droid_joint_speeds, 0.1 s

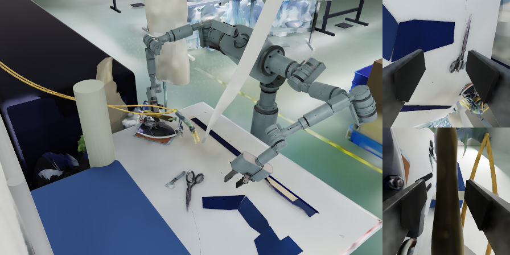R joints 36 84 -90 -83 -77 90 87, 497 -207 120, 32 95 -3, 0 3 100, 53. L joints -102 17 82 -109 -128 35 -53, 507 498 150, 31 -48 -82, 70 -47 54, 56. Camera 1268 1301 1185, -46 -68 -56, -83 56 0

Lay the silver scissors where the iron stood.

[-0.02, -0.04, -0.03, -0.10, -0.04, 0.05, -0.11, 0.40, 0.00, 0.00, 0.00, 0.00, 0.00, 0.00, 0.00, 0.37]
